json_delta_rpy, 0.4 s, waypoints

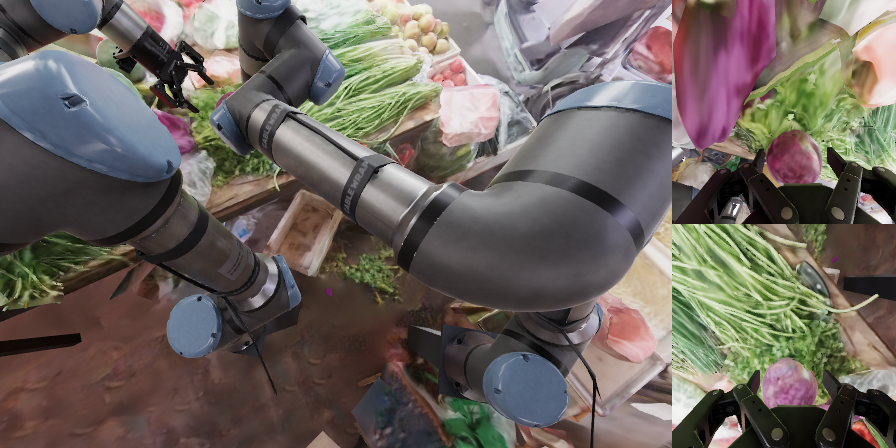R 509 308 205, 5 37 -93, -99 15 1, 88. L 529 454 208, -6 -42 -91, 99 -15 0, 87. Camera 89 5 766, 27 11 -96, 16 -98 -6

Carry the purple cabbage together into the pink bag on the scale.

{"right": {"position": {"x": 8.9, "y": 30.9, "z": -67.0}, "rotation": {"roll": 0.2, "pitch": -0.1, "yaw": -0.1}}, "left": {"position": {"x": 0.5, "y": -27.7, "z": -66.5}, "rotation": {"roll": -0.1, "pitch": 0.0, "yaw": 0.0}}}
